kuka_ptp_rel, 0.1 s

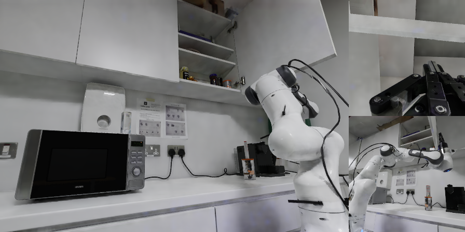R joints -5 22 -62 -101 -161 64 -18, 319 -502 665, 1 10 99, -100 -1 1, 1. Camera -344 620 131, 88 -39 25, -40 -92 -2

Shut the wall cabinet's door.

PTP_REL {A1 0.57, A2 -0.50, A3 -0.28, A4 -0.53, A5 -0.41, A6 -0.21, A7 -0.31}
GRIP(1.2)
